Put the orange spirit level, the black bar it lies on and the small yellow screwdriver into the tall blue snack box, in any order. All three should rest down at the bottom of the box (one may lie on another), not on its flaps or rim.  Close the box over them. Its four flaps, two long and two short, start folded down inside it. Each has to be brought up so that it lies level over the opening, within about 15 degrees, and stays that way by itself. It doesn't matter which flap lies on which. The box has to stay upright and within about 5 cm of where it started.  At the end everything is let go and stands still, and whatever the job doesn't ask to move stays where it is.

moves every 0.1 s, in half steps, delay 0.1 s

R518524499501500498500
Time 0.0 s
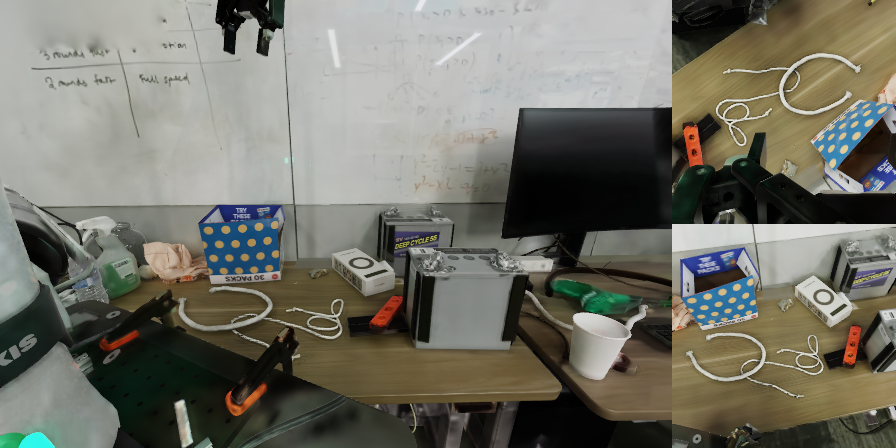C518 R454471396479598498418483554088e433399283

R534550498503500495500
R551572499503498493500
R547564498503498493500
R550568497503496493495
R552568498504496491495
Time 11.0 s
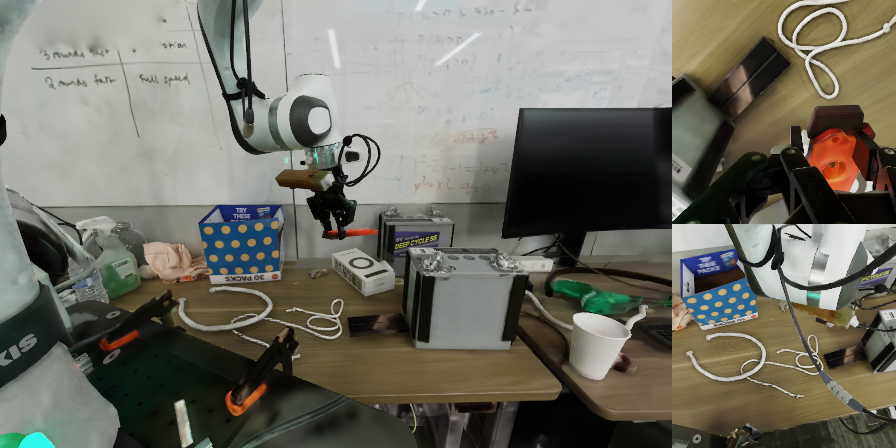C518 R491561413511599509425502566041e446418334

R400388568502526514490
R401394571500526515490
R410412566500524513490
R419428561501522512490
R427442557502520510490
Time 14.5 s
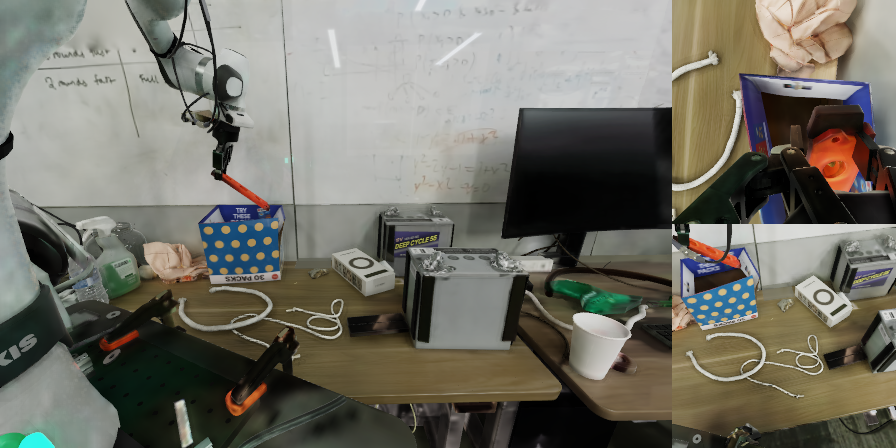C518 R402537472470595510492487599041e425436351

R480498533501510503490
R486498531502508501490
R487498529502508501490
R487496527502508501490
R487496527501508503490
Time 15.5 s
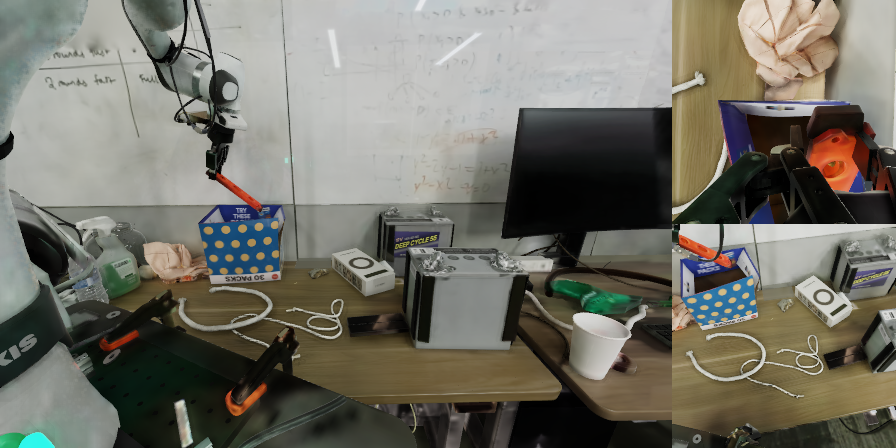C518 R396537476468594511497487599041e423440354

R503496512
R504496511
R505498509
R506500507
R505502503
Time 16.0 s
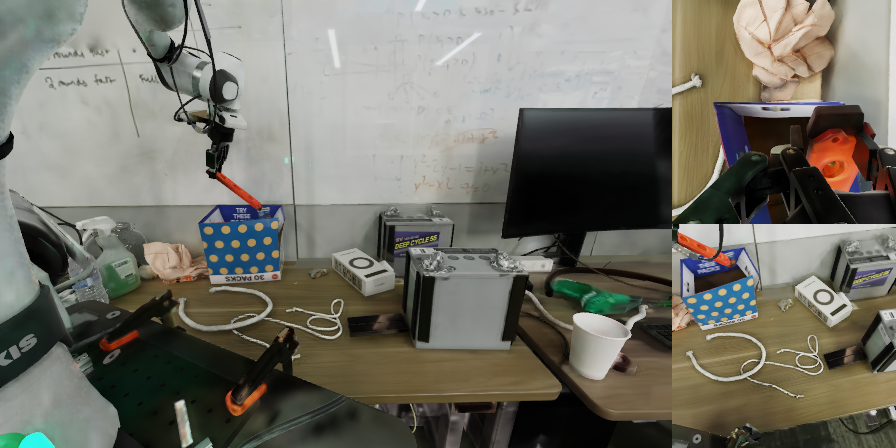C518 R396536478468594512498486599041e423441354

R504502502
hold
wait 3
R504530502501500503490
R506560505500500504490
R510572507501500507490
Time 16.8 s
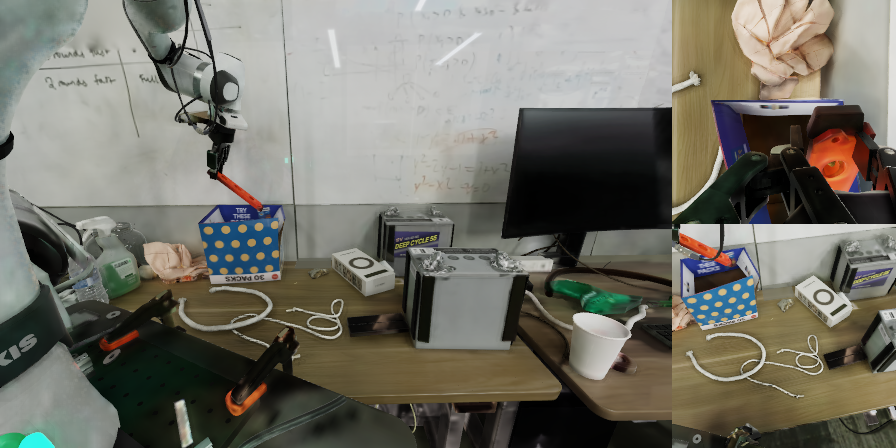C518 R397538478468594512499487599041e423443355

R511588514503500508490
R511592518506498511490
R509582519506496511490
R508582521506496511490
R509584524507496510490
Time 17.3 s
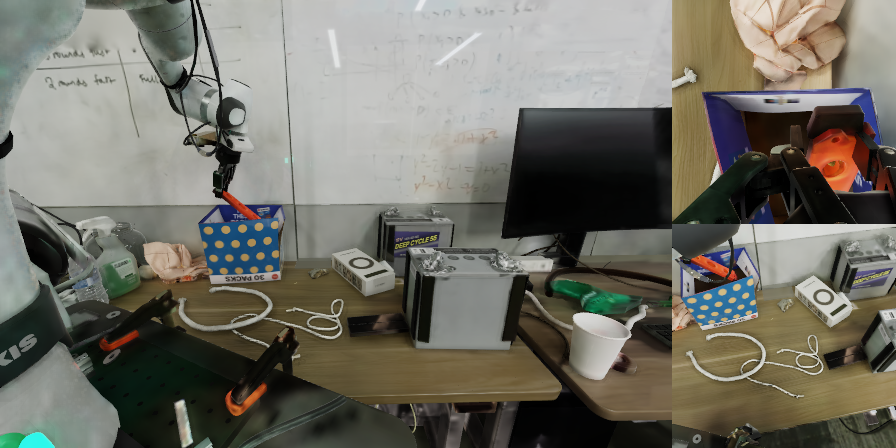C518 R399555478466593511500489599041e424451359

R507568523507498510490
R510570522507498510490
R511574523506500507490
R514580522506502507490
R518588524506502507490
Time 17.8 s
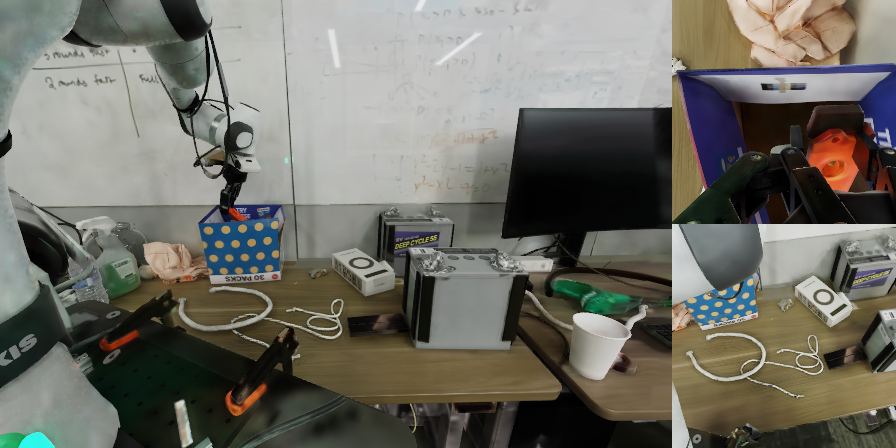C518 R402570479464593511501489599041e426461362

R508586521505508504490
R501582522502514501490
R493576521498522499490
R486570520497528497490
R486568520497528492490
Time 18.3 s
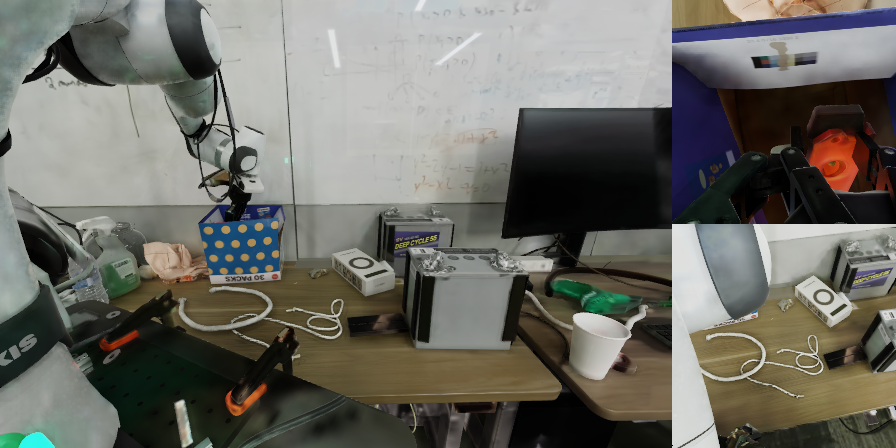C518 R403586480466593511510492599041e426473364

R488564516499524488490
R492546516501518489490
R500542513503510484490
R508536512505506480490
R510532511504504478490
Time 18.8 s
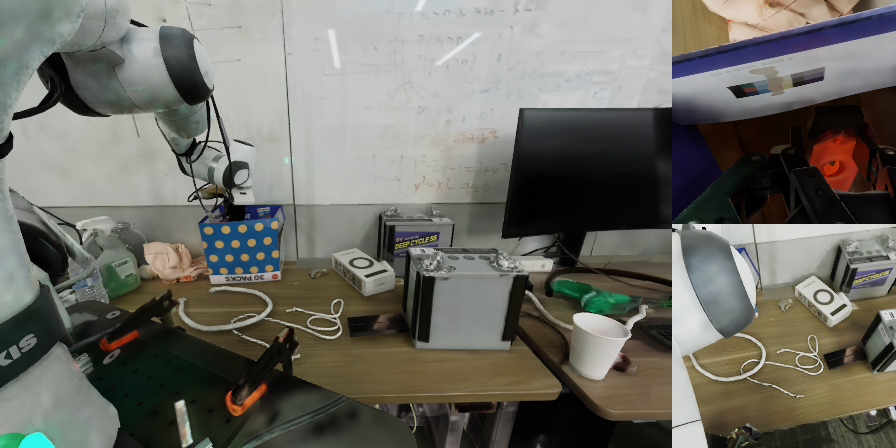C518 R400595480474596512519493598041e422482364

R508524510503504484490
R508522510504502486490
R511520510504502486490
R514520509504502486490
R514522509505502485490
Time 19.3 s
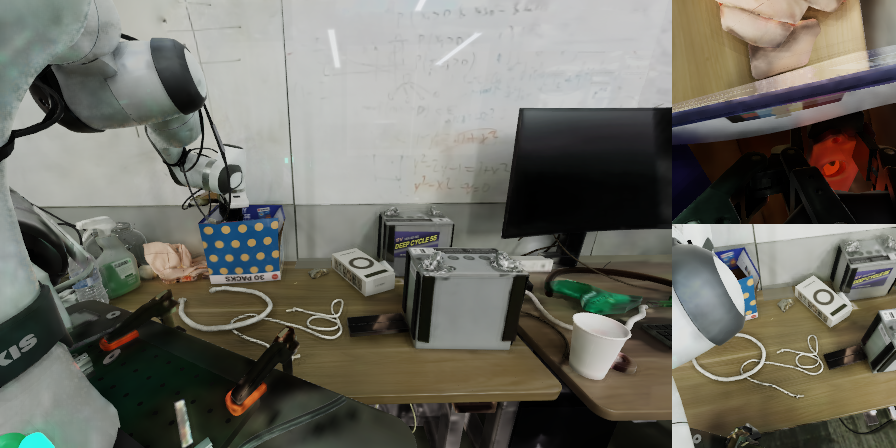C518 R400599480482598513519491598041e418486363

R512524508505502485490
R510520507504502486490
R510516507504502491490
R512510508503502495490
R516506508
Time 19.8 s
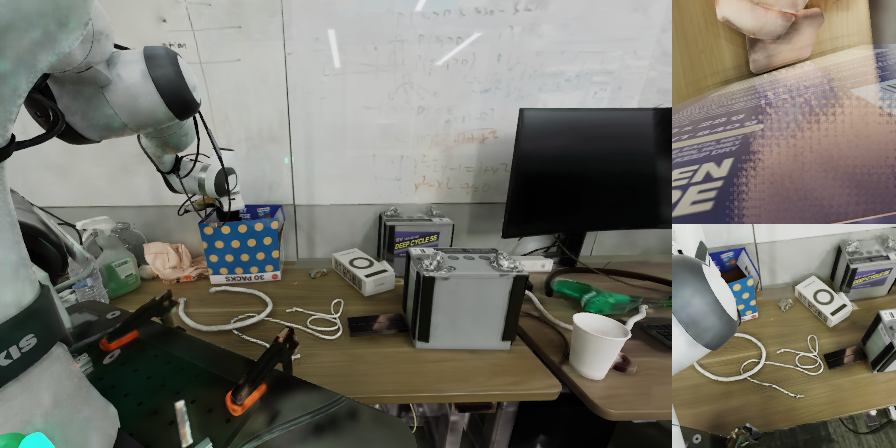C518 R399602480488598513519489598041e416489363

R516504508
R517502506
R515502505
R514502504
R510502502
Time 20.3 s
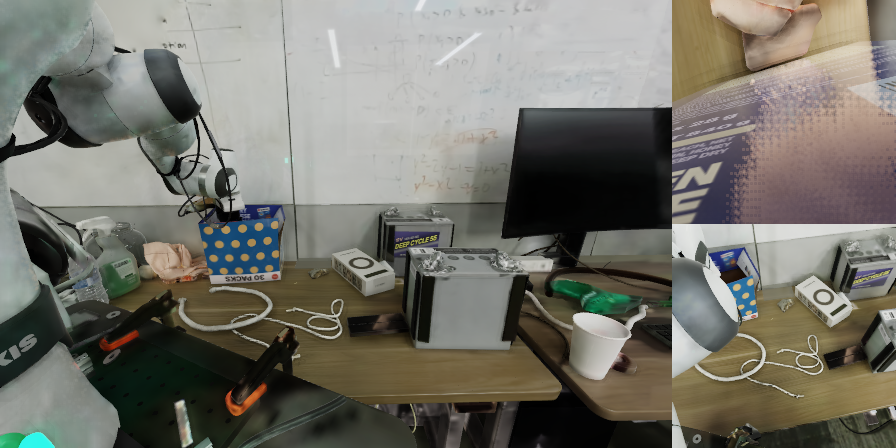C518 R401602481490599514519488597041e417490363

R505502503
hold
hold
R496500500
R496500500
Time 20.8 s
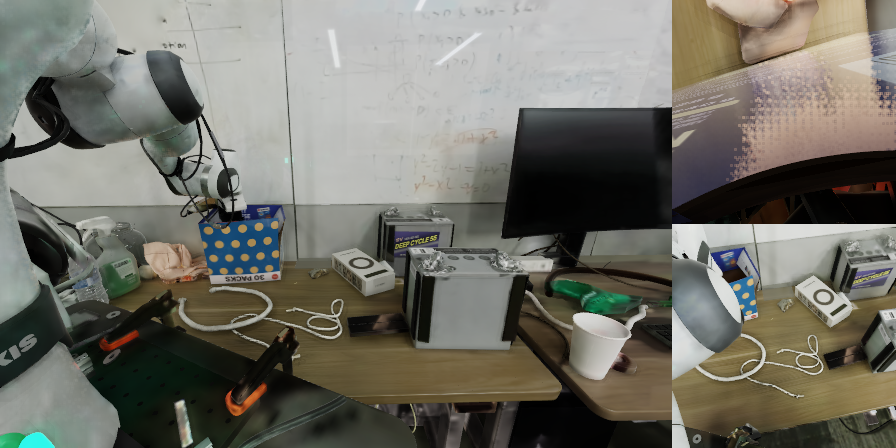C518 R402602481490599514519488597041e417490363

hold
hold
hold
hold
R500500500500500500514
R500500500500500500511
